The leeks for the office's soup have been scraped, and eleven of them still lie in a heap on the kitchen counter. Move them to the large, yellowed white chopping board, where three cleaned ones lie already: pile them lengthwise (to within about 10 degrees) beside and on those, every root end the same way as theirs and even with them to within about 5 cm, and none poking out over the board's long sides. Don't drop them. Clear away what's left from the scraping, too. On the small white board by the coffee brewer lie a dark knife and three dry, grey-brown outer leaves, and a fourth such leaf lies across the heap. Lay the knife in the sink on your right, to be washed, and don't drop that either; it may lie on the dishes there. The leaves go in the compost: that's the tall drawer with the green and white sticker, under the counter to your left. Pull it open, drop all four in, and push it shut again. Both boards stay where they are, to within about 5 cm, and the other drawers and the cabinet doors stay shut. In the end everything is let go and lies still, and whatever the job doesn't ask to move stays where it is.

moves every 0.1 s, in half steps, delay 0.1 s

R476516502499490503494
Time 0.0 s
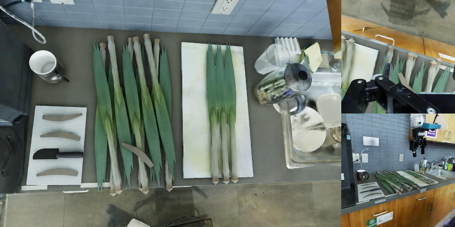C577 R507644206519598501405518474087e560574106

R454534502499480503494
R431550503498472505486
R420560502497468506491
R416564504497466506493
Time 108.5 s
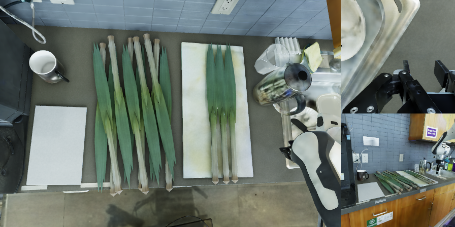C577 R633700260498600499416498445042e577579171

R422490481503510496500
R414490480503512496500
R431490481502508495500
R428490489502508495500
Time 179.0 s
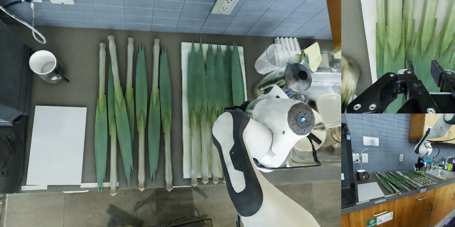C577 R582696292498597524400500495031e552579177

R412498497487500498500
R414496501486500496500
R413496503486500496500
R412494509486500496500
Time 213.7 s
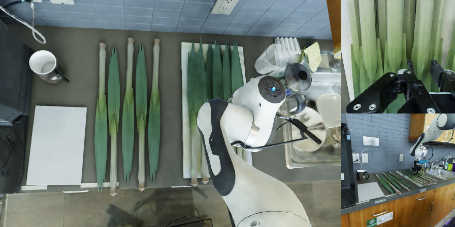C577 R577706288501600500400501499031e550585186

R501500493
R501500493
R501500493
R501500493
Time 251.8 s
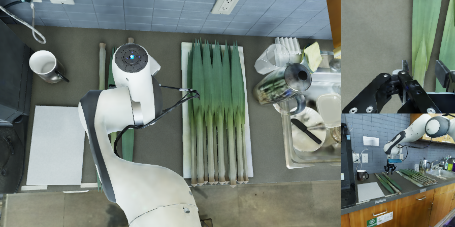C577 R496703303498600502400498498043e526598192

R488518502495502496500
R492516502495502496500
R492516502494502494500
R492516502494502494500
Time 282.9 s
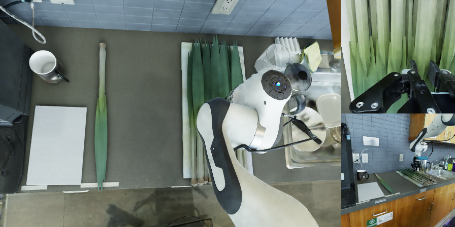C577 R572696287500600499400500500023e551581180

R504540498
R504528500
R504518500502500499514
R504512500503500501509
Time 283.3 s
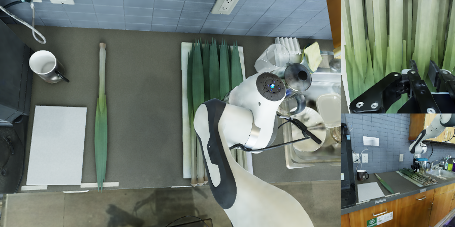C577 R572700286500600499400500500023e550582182

R504510500503500501509
R504510500
R504510498
R503510496
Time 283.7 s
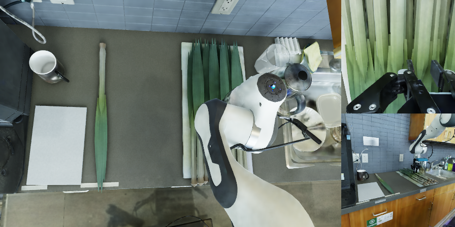C577 R573700287500600500400500501031e550582182

R501508497
R501506497
R501504497
R501504497
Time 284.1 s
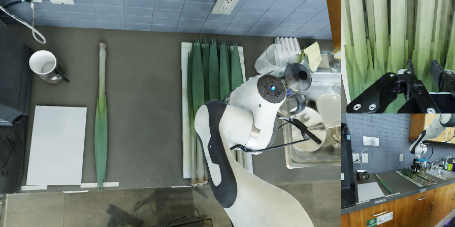C577 R573701287500600500400500500031e551582181

R501504497
R501482497
R501458497
R501436497
R501416497
R473428496
R445448500
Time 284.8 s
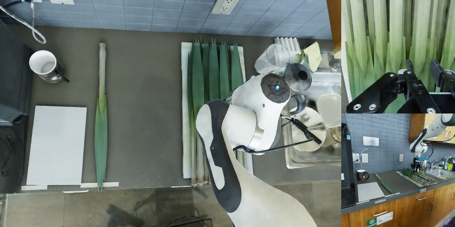C577 R571695287498600502400498499031e551581180

R420470500495500496500
R431484498494502494500
R428486500494502494500
R428486502496502493500
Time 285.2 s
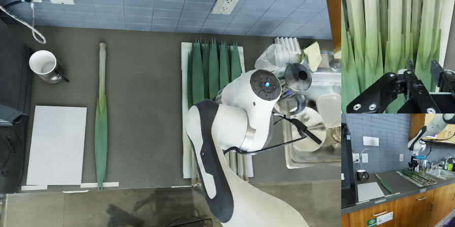C577 R560693288497600502400497498031e549580178

R421486506496502493500
R441484504496502493500
R437484509496502493500
R433482511496502493500
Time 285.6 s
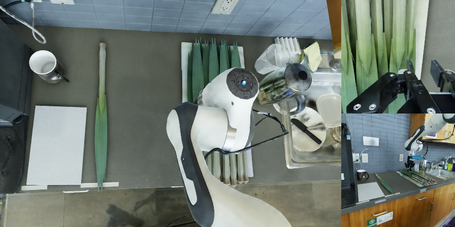C577 R548693288497600502400497498031e546580177

R422484515496502493500
R439486513495504491500
R436488512495504491500
R432490514495504491500
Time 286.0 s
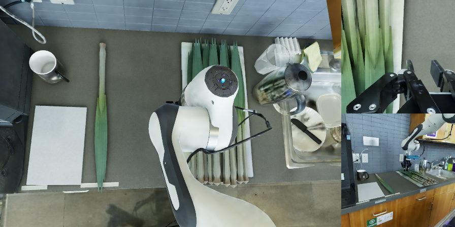C577 R536693289496600502400496497031e543580177

R422490515495502491500
R440490514495502491500
R435494514495502491500
R432500514495502491500
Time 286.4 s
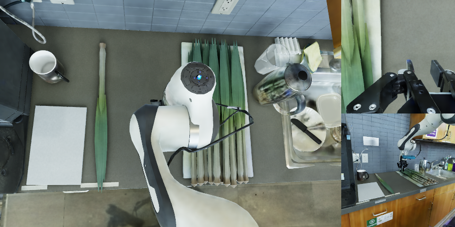C577 R525693290497600502400497496031e540582179

R422504515496502493500
R440502514496504493500e477520521
R435506514496504493507
R432512516496504493507
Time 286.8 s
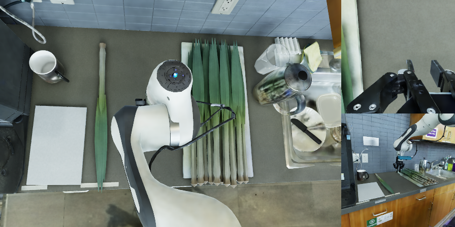C577 R514695290496600501400496496033e536584181

R426516519498502492505
R444512519498502492500
R440514519498502492500
R432516521498504492500
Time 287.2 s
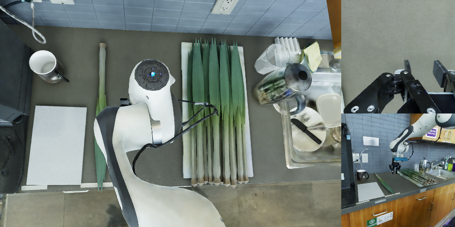C577 R504699291496600501400496495038e533588183

R420520520498504492500
R434514517498504492500
R430514517498502492507
R425514517498502492507
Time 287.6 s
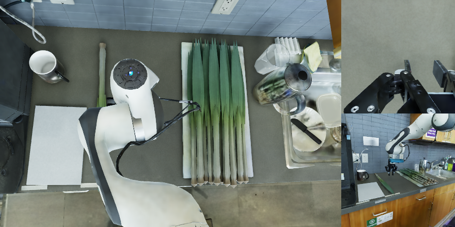C577 R493703292497600501400497495040e529592186

R419512518498502492500
R432508516498504492500
R438506515496504493500
R446502513496504493500
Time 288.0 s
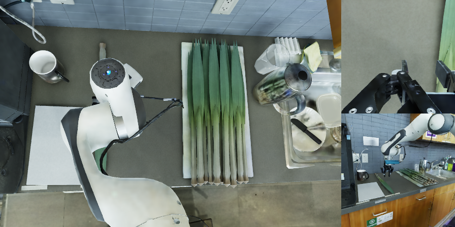C577 R482706293497600501400497495045e524596189

R452500512497504495500
R457498512499504494500
R462496509497504495500
R467494506497504495500
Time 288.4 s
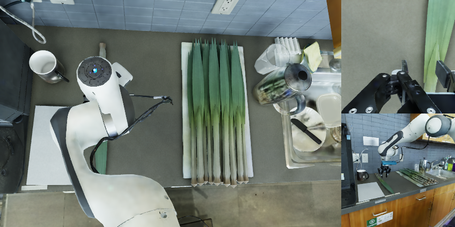C577 R477707295497600501400497495045e522600190

R469494505497502495500
R472494503497502495500
R472494503496504493500
R472494503496504493500
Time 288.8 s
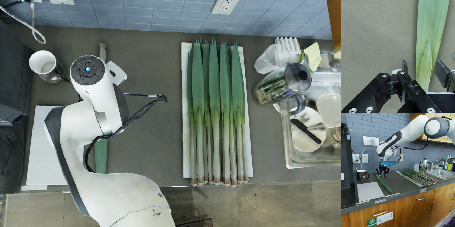C577 R473707295497600501400497494045e521601191

R477494503497504495500
R483494502499504494500
R489492501497504495500
R491490500497504495500
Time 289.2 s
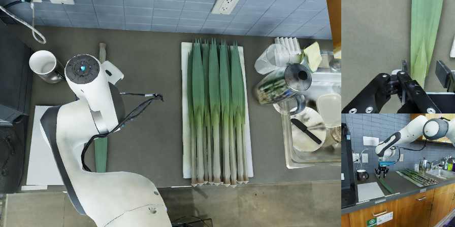C577 R472708295498600501400498494045e520603192

R491490500497504495500
R493490499497504495500
R494492501499502494500
R496496502
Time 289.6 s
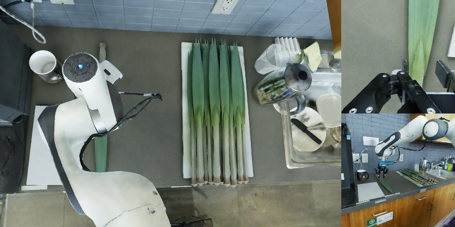C577 R470707295498600499400498496045e519603192

R502498504
R506500503
R509500504
R508500502
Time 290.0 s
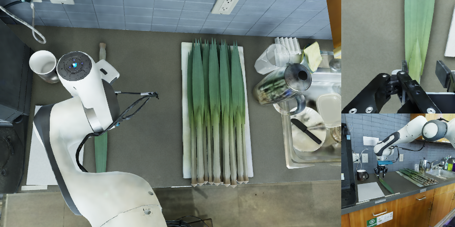C577 R470707295500600500400500496045e518604192

R504500500
hold
hold
hold
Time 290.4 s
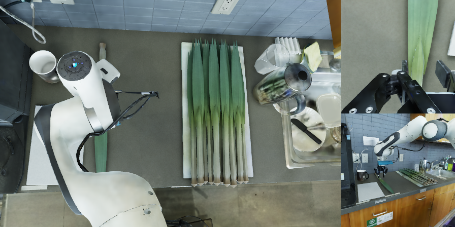C577 R470707296501600500400501495045e518605192

R501512497
R502522499500502500500
R502530499
R501532502
R499526503
R497522506
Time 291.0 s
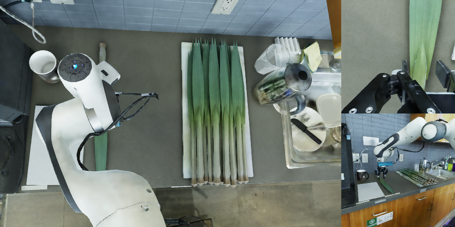C577 R471711295502600498400502496045e518606193

R495520507
R493520508505502504500
R493522508503502505500
R495520507503502505500
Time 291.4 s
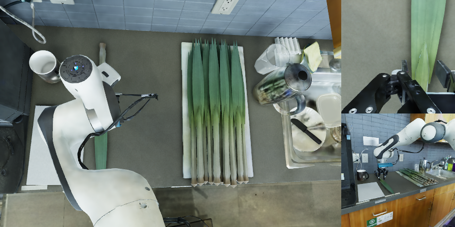C577 R472713295502600498400502496045e517607193

R492514506503500505500
R492508506504500507500
R492504506504500507500
R492504506504500507500
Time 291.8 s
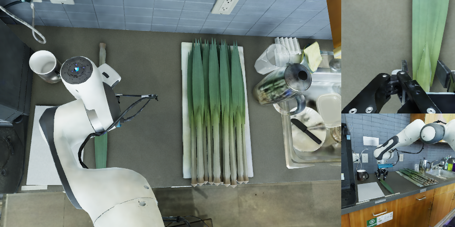C577 R472714295503600499400502496045e517608194

R493504504503500505500
R494504501
R495504498
R496504497
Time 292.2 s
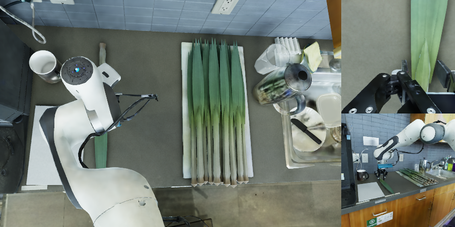C577 R471714296501600500400501497045e517608194

R498502496
hold
hold
hold
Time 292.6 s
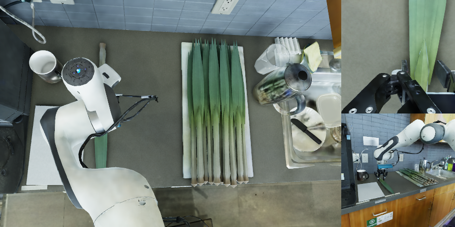C577 R471715296501600500400501497045e517608194

hold
hold
hold
R499496498
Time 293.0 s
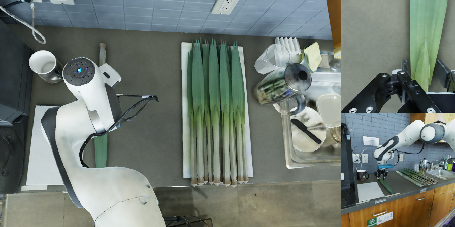C577 R471715296500600500400500496045e517608194

R499496498
R499496498
hold
hold
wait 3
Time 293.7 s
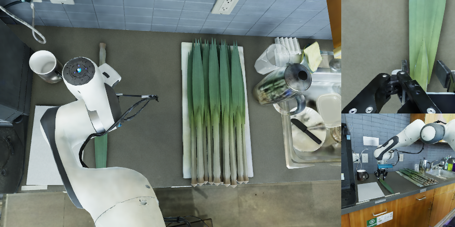C577 R470715296500600500400500496045e517608194

hold
R501502497500500500460
R501500497500500500460
R501500497500500500460
R502500499500500500468
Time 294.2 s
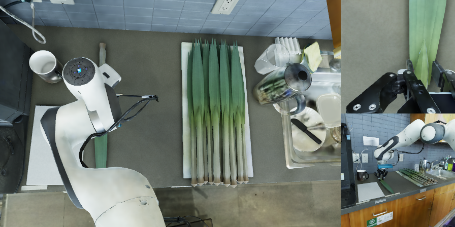C577 R470715296500600500400500496024e517607194

R502500499500500500476
R503500501500500500477
R501500502500500500477
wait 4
R501472502
R501444502
R502398499
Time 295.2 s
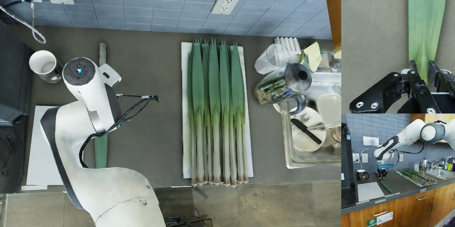C577 R470713296499600500400499496023e518606193

R503362496
R513360495498510496490
R523374497498518496490
R539418497499532494490
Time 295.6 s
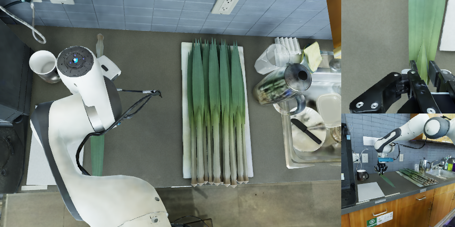C577 R471694295497600500400497499023e521600190

R548458497499544494490
R554488494498552492490
R557500488498556492490
R555500484499558494490
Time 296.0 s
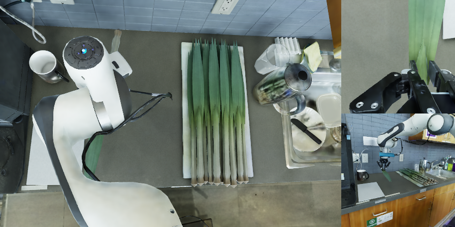C577 R478689296498600500402498521023e524596187

R551494484500560496490
R548488483501560497490
R546486484502560499490
R547486486502560499490
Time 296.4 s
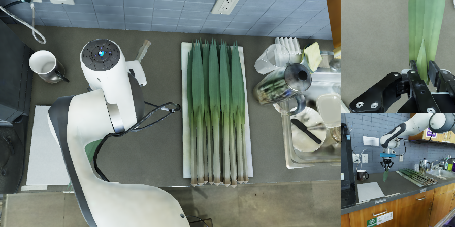C577 R487690294500600498412501548023e525593185

R547488486504560498490
R547490486504560498490
R546490484504560500490
R544490485503560501490
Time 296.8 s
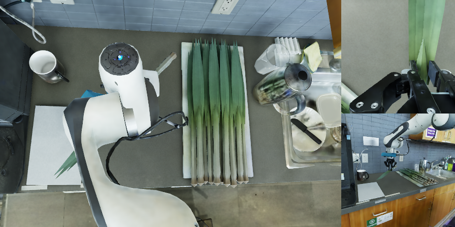C577 R495689292500600499429501571023e528589182

R546488484503560501490
R545488487502560499490
R545488487504560498490
R543488488504560498490e520476478
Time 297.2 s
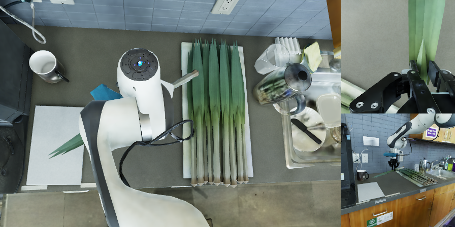C577 R504689290500600498453502588023e530586180

R542488489504560500490e520478478
R544486490504560500490
R550486491504558498490
R553484492504558498490
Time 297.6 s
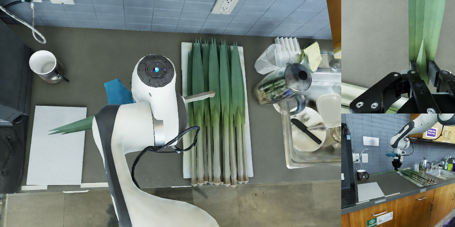C577 R511689288499600498480502598023e533584177

R552486495504558498490
R550486496504560498490
R547486495504560498490
R546486496505560497490
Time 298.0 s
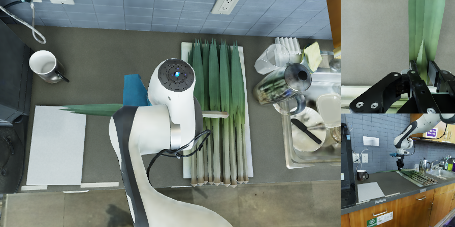C577 R520689286499600498508502600023e535582176

R544486497505558497490
R544486497504558498490
R545486499504558498490
R545486503504560498490
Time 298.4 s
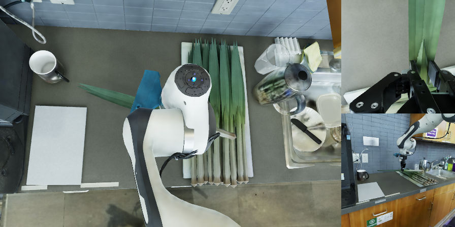C577 R528690284499600498536502593023e537580174

R545484503505560497490
R544484506505560497490
R542484507505558497490
R543484509504558498490
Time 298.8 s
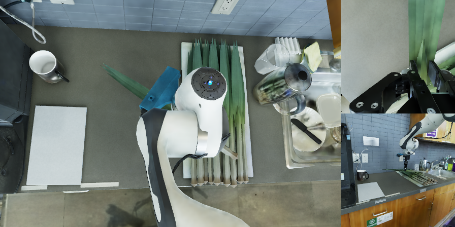C577 R536690283500600498561502579023e539579173

R544484510504560500490
R542486511506560499490
R543486513506560499490
R543486516506560499490
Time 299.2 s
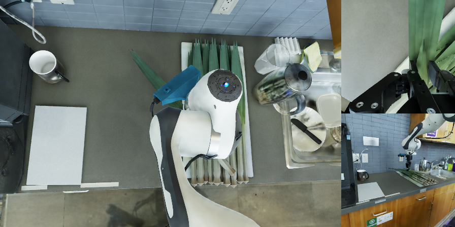C577 R544691283500600498581501558023e540579173

R541484517506560499490
R541484521506560499490
R543484525505558497490
R545488528505558497490
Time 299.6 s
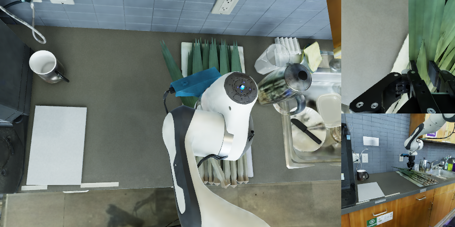C577 R552691282499600498595502533023e541579173

R546490530505556497490
R532492530504542495490
R527500529504530495490e460522519
R520504528504522495490e452526521
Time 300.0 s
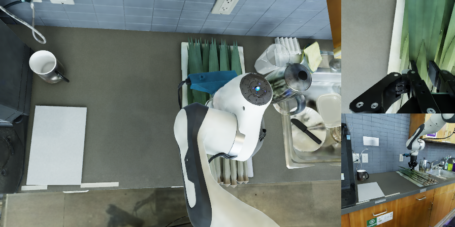C577 R557691283498600498599503511023e540579174

R518506529503516494490
R515506528502510492490
R513502529503508494490
R514498531503508494490e451528519
